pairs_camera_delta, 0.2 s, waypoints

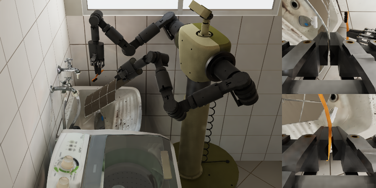R -269 -140 2087, -1 82 58, -91 -24 33, 4. L -132 -94 1908, -53 26 81, -53 -85 -7, 2. Camera 1560, 0 -83 -56

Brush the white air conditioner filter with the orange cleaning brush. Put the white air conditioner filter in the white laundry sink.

R: position x=+4 y=+6 z=-9 rotation rx=+0.0 ry=-0.9 rz=-0.6 grip=-4 | L: rotation rx=+0.0 ry=+0.1 rz=+0.0 grip=-2
